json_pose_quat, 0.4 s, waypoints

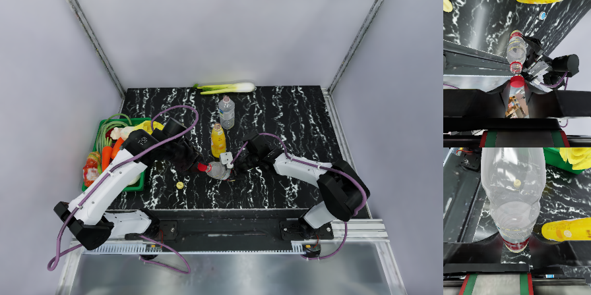R 211 9 101, -8 86 -51, 96 20 18, 54. L 161 91 265, 27 -43 -87, 53 -69 50, 30. Camera -176 9 958, 51 2 -86, 0 -100 -2
{"right": {"position": [0.211, 0.009, 0.101], "rotation": [0.328, -0.512, -0.702, -0.370], "gripper": 0.054}, "left": {"position": [0.161, 0.091, 0.265], "rotation": [0.252, 0.916, 0.306, 0.061], "gripper": 0.030}}

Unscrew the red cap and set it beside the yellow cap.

{"right": {"gripper": 0.041}, "left": {"position": [0.162, 0.100, 0.267], "rotation": [0.244, 0.915, 0.314, 0.065], "gripper": 0.015}}
